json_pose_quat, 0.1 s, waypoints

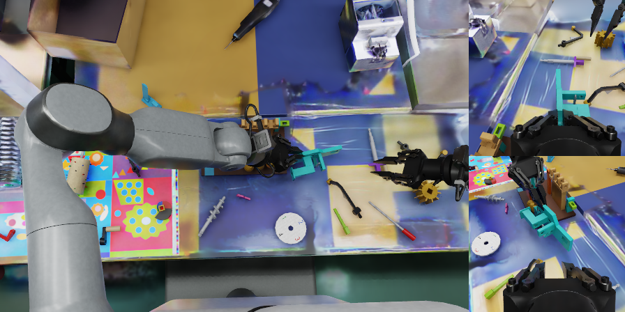R 365 -339 149, 23 63 -74, 93 -36 -2, 29. L 414 -162 112, 15 -69 -71, -98 -21 0, 10. Camera 136 23 1135, 26 -1 -96, -3 -100 0
{"right": {"position": [0.365, -0.339, 0.149], "rotation": [0.211, -0.772, -0.524, -0.292], "gripper": 0.029}, "left": {"position": [0.414, -0.162, 0.112], "rotation": [0.241, 0.718, -0.581, 0.297], "gripper": 0.010}}

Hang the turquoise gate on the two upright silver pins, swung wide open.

{"right": {"position": [0.367, -0.343, 0.150], "rotation": [0.207, -0.767, -0.532, -0.292], "gripper": 0.030}, "left": {"position": [0.414, -0.159, 0.108], "rotation": [0.241, 0.719, -0.580, 0.297], "gripper": 0.000}}
